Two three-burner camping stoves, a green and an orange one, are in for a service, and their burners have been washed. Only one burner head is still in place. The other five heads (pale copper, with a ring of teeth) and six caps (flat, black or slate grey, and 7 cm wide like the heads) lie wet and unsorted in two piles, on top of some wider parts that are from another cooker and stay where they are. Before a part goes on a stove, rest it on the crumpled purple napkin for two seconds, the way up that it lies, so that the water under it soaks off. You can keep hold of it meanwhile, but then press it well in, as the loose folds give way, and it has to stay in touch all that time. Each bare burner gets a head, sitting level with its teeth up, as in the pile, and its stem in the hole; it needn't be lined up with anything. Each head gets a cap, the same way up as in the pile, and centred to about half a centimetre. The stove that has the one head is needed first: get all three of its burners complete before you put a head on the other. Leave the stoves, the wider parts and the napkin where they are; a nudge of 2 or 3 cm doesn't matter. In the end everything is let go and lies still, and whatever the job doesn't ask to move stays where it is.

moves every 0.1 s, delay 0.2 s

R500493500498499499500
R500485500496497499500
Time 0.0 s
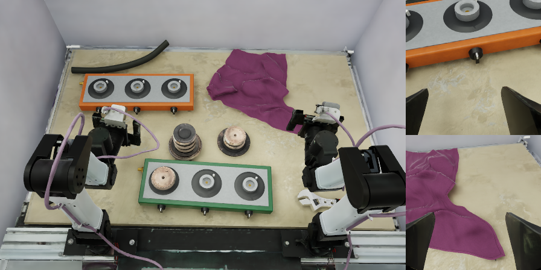C561 R583714394515503599599502485088 L435727393514522596599506484089

R497474501492494498500
R494464503490492497500
R486474504485490496500
R479494501479489494500
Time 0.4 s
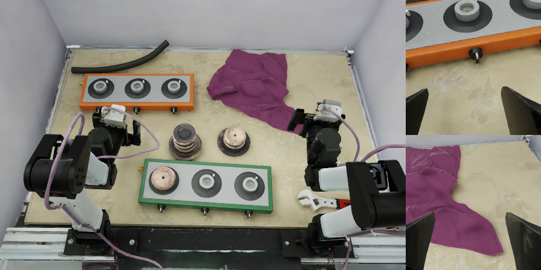C561 R582709393512507599599502488088 L435727393514522596599506484089

R469518496473487493500
R462528494472486493500
R458523492473485493500
R460515493476485493500
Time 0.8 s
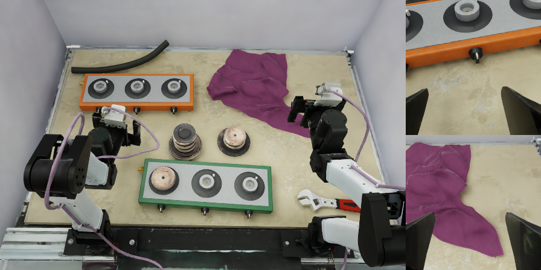C561 R577704394503520598600498497088 L435727393514522596599506484089

R461513495477485492500
R461515494476485492500
R460518493475485492500
R460516492475485492500
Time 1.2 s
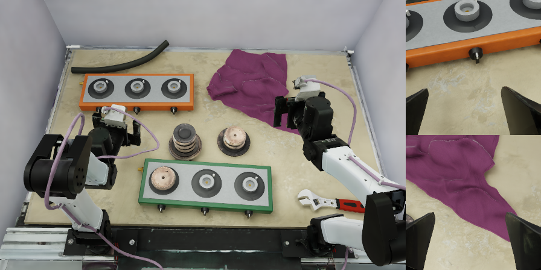C561 R564708393491542590599494513088 L435727393514522596599506484089

R461514491476485493500
R461513490477486493500
R462513489477486493500
R461513489478486493500
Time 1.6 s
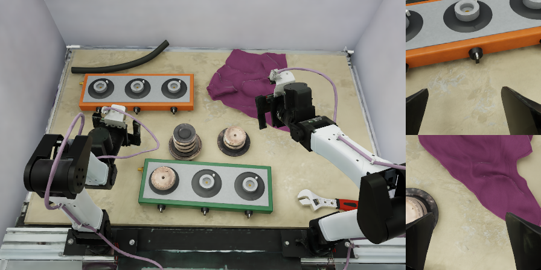C561 R551713392482563576596493529088 L435727393514522596599506484089

R462512489479486494500
R462511489480487494500
R463511488481488495500
R466510488483489495500
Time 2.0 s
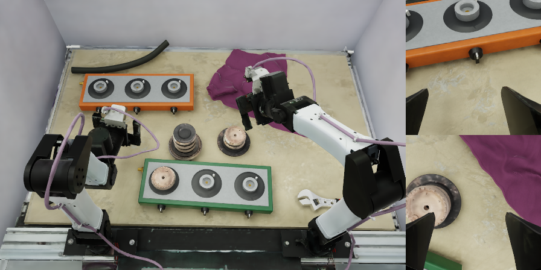C561 R539717391477578558591495542088 L435727393514522596599506484089

R475507489487492497500
R481507490492494499500
R484506493496496500500
R484505496498497501500
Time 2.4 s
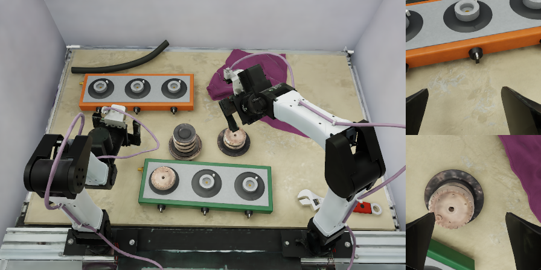C561 R529721389476587543586498551088 L435727393514522596599506484089

R486503498499498502500
R489504498499499502500
R493502498499500502500
R493504497
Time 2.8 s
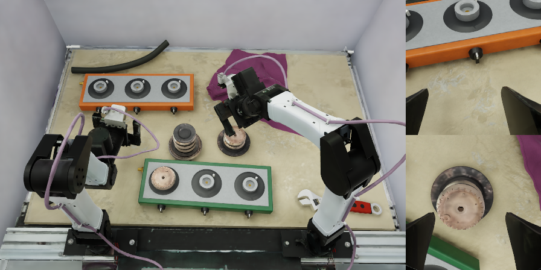C561 R526723387476588540584499554088 L435727393514522596599506484089

R494506495498500501500
R495509494
R496510493497500500500
R497509494
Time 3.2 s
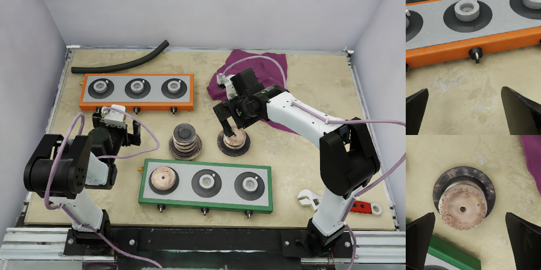C561 R526724386475588540584499555088 L435727393514522596599506484089

R496506496
R496505497
R497505497
R497505498
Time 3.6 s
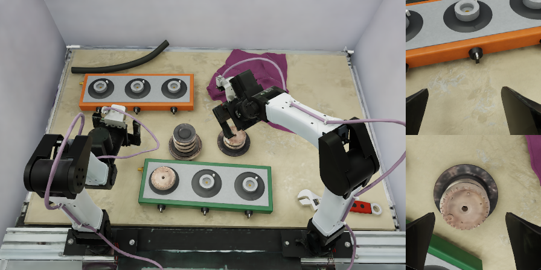C561 R525725385476589539584499555088 L435727393514522596599506484089

R497505498
R497504498
R498502498
R498500499
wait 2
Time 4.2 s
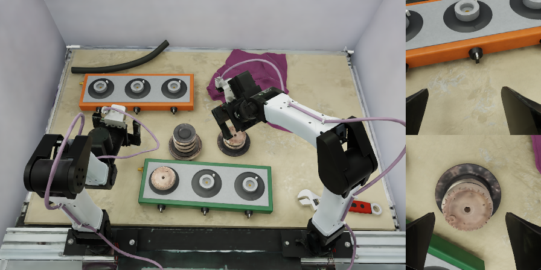C561 R525726385476590537584500554088 L435727393514522596599506484089

hold
R498503500
R497507499
R497507499
R498508500
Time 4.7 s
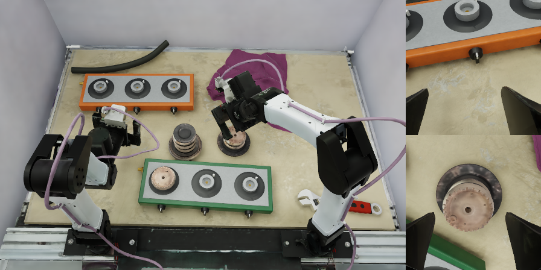C561 R524726384475589537584500554088 L435727393514522596599506484089

R499508501
R499508502
R499509501
R499509502
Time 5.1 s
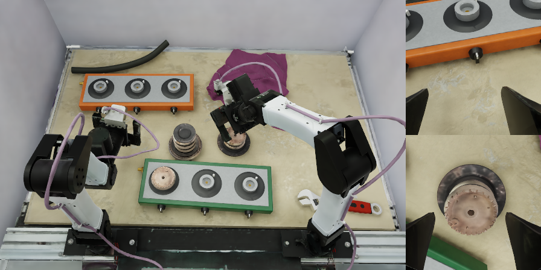C561 R524729384475589537584501555088 L435727393514522596599506484089

R500508502
R500505502
R500502502
hold
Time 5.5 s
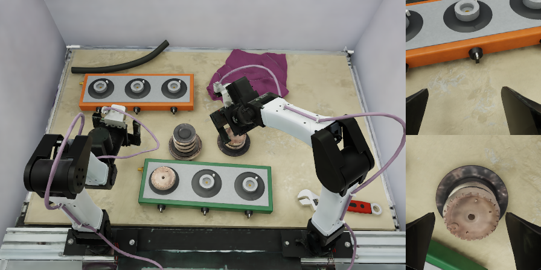C561 R524731384475590537584501555088 L435727393514522596599506484089

hold
hold
hold
R501500501500500499468
R501500501501500499468
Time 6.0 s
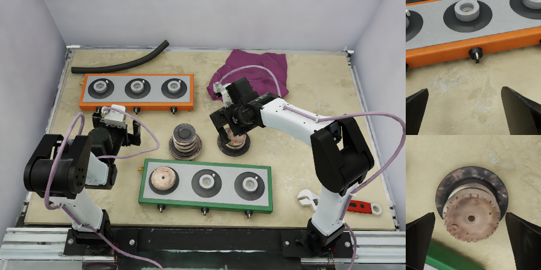C561 R524732384475589537584501555088 L435727393514522596599506484089

R501500501501500499477
R500500501501500500485
R500500500500500500485
R500500500500500500485
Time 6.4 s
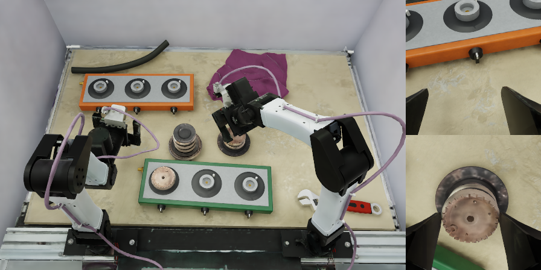C561 R524732384475589537584501555072 L435727393514522596599506484089

R500492500
R500484500
R503472505
R505460510500501500490
R511462524502504500490
R518472533502506500490
R527487539500509499490
R531499540498509498490
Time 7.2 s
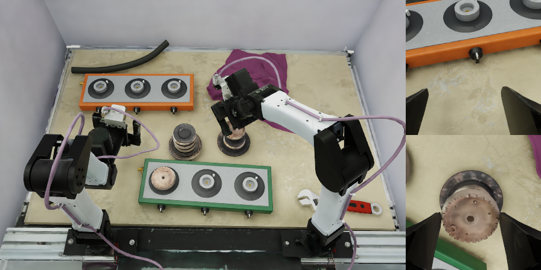C561 R523724388475589539584501553072 L435727393514522596599506484089

R529501540498509499490
R527497540499508499490
R525493541500509500490
R525491543501509500490
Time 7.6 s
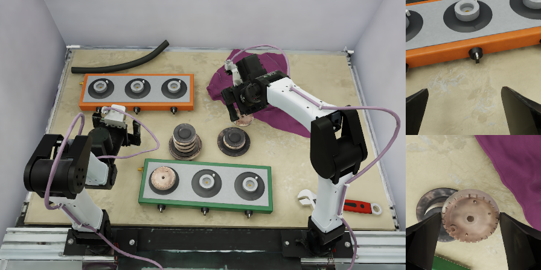C561 R531725400480590540590501543072 L435727393514522596599506484089

R526493542501509500490
R528495540500509500490
R528496540499509500490
R528496539499509500490
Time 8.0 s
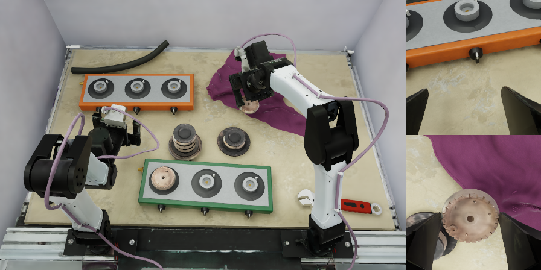C561 R537726413484589542594501535072 L435727393514522596599506484089

R522502536503507501490
R517508531506505502490
R511506519506503502490
R506510513505502501490
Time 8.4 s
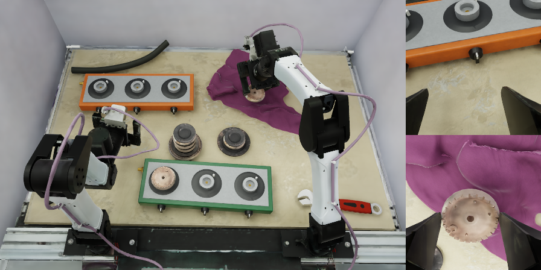C561 R544728425487589544596500527072 L435727393514522596599506484089

R506515506503502501490
R506516503
R507515500500502500490
R507510501
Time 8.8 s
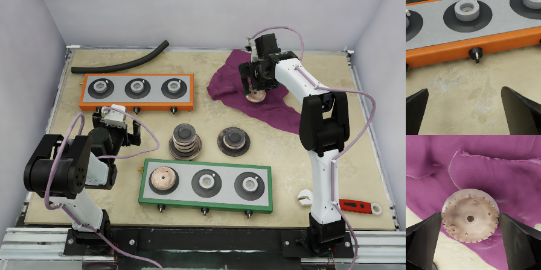C561 R545733427487588546596500526072 L435727393514522596599506484089

R507508501500502500490
R507507500
R507507498498501500490
R507509496497501499490
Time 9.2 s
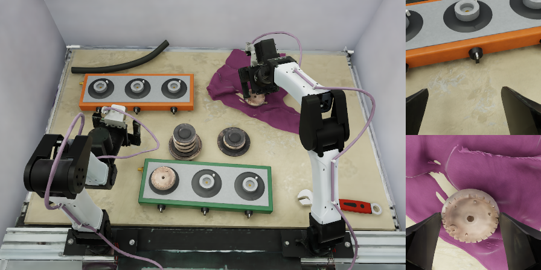C561 R545736427487588546596500526072 L435727393514522596599506484089

R508512495496501499490
R508514493496501499490
R508514493496501499490
R508514493496501499490
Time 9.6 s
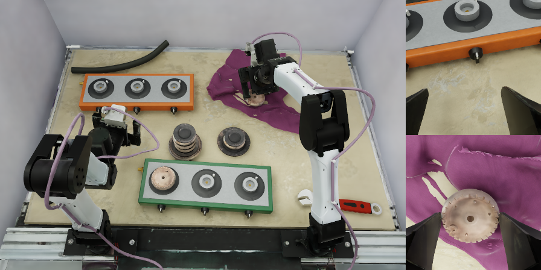C561 R545736427487588547596500526072 L435727393514522596599506484089

R508513493495501499490
R508513493495502499490
R508513493496501499490
R508513493496501499490
R508513493495501499490
R508514493495501499490
R508513493495502499490
R508513493495502499490
R508513493495501499490
R508513493495501499490
R508513493495501499490
R508513493495501499490
R508513493495501499490
R508513493496501499490
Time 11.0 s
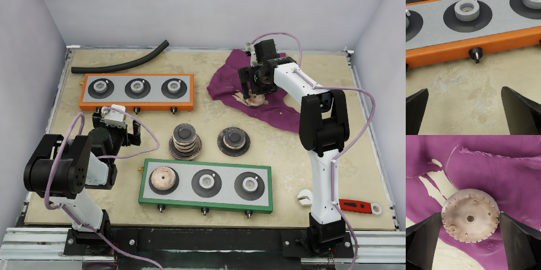C561 R545736427487588547597500526072 L435727393514522596599506484089

R508513493496501499490
R508513493496501499490
R508513493496501499490
R507513493496501498490
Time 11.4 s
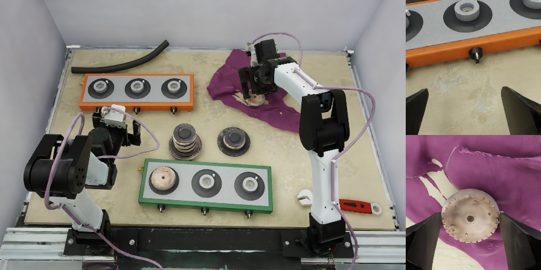C561 R545736427487587547596501526072 L435727393514522596599506484089

R507513493496501498490
R507512493496501498490
R507512493496501498490
R507513493496501498490
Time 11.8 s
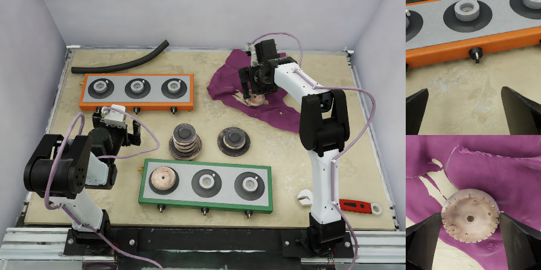C561 R545736427486587546596501526072 L435727393514522596599506484089

R508513493496501498490
R507513493496501498490
R507513493496501498490
R507513493496501498490
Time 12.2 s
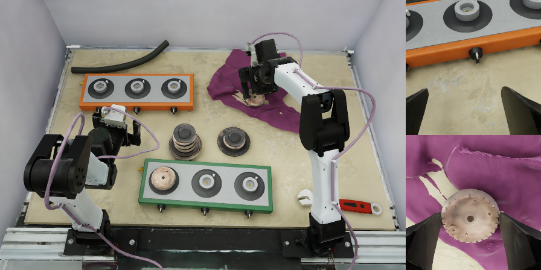C561 R545736427486587547596501526072 L435727393514522596599506484089

R508513493496501498490
R508513493496501498490
R508498493496501498490
R507484493496501498490
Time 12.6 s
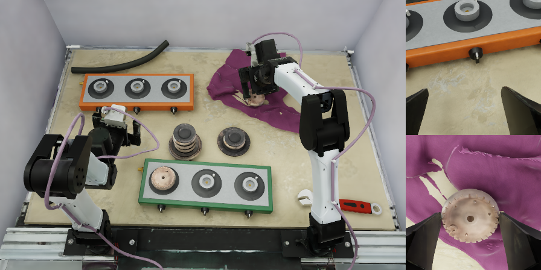C561 R545736427486587547596501526072 L435727393514522596599506484089

R507469493496501498490
R507456494496501498490
R506458499
R503464502
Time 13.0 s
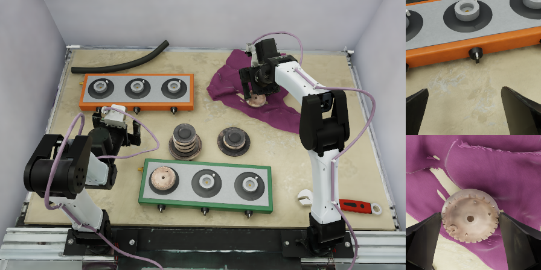C561 R546735425487590542597501526072 L435727393514522596599506484089

R502476502
R502480502
R501478505505501500490
R500477507506501501490
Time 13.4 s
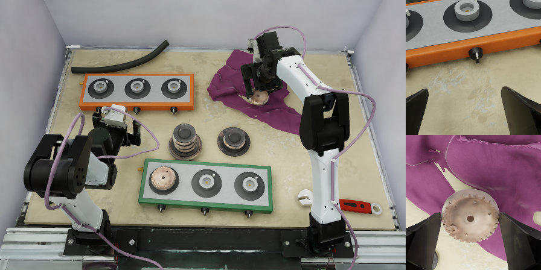C561 R547731423489591539597501526072 L435727393514522596599506484089

R500478508506501501490
R499478508505500501490
R499473505505500501490
R499470500504500501490
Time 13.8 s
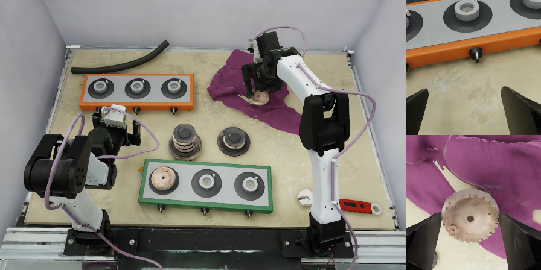C561 R547730424489591539597501525072 L435727393514522596599506484089

R497474483502498501490
R495476469501496501490
R492481458501493501490
R489488453501491501490
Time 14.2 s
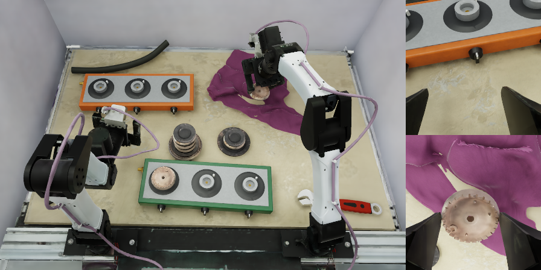C561 R547724424489590542597500525072 L435727393514522596599506484089

R484495454502489501490
R481501456502487501490
R480502456502486501490
R481501457502485501490
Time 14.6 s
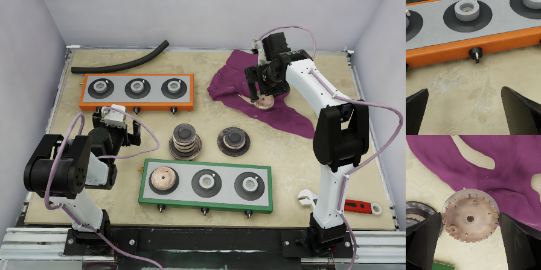C561 R548719409488590541596500529072 L435727393514522596599506484089

R482500457503484502490
R482500456503484502490
R483501455502484502490
R482501455501484502490
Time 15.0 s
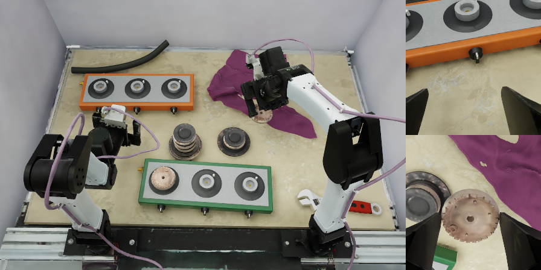C561 R544718396484590540592499539072 L435727393514522596599506484089

R482503455501483502490
R483505453500483502490
R484506452500483502490
R484506451500484501490
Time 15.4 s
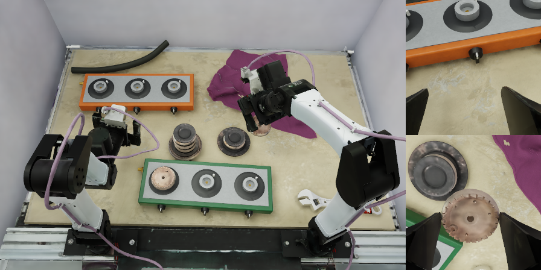C561 R541716382478589539587499550072 L435727393514522596599506484089

R485506451500484501490
R485507451499485501490
R487508450498486501490
R489510449497487500490
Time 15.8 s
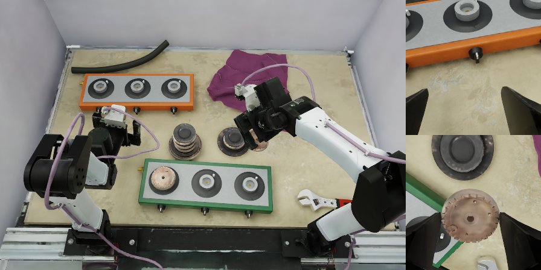C561 R537714369472588538580499560072 L435727393514522596599506484089

R491512448497488499490
R493513451496490499490
R496514460496493498490
R495518469497496499490
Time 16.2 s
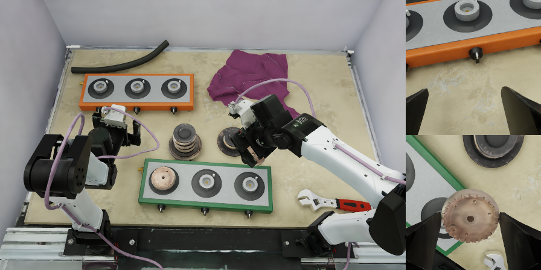C561 R533712356466587536571499570072 L435727393514522596599506484089

R494521476498498500490
R495522480
R497519486
R498517491499500500490
